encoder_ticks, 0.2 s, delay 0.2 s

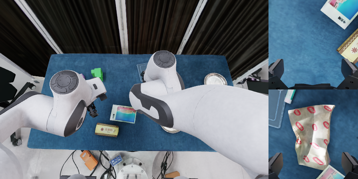R joints 13 6 5 -142 2 154 32, 480 -90 133, 10 6 -99, -86 -49 -11, 85. L joints 1 -20 -13 -161 2 148 1, 382 184 183, 12 8 -99, -85 -50 -14, 85. Camera 185 -20 861, 37 0 -93, 2 -100 0
2195,2121,2109,436,2070,3805,2409,85,2059,1820,1894,211,2071,3728,2056,85

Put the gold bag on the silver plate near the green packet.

2201,2135,2103,443,2071,3811,2402,85,2064,1814,1892,203,2060,3731,2071,85
